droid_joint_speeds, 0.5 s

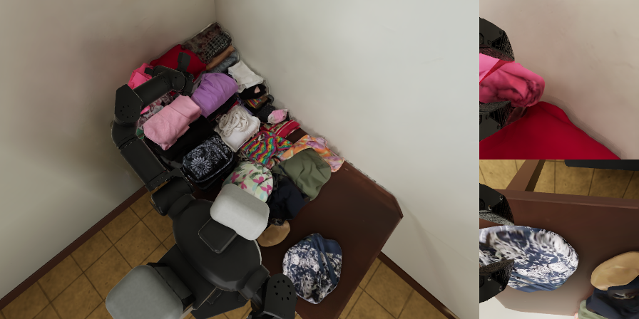R joints -66 -155 152 -141 60 0 -22, 63 -353 69, 75 9 -65, 65 8 76, 50. L joints 7 115 -4 -83 130 45 86, 332 798 389, -12 95 -27, 56 -16 -81, 53. Camera 4 -98 1250, 30 28 -91, 68 -73 0

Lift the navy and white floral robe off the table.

[-0.33, 0.10, 0.19, 0.05, 0.05, 0.13, 0.23, 0.46, -0.21, 0.47, -0.23, -0.45, 0.63, -0.37, 0.12, 0.35]
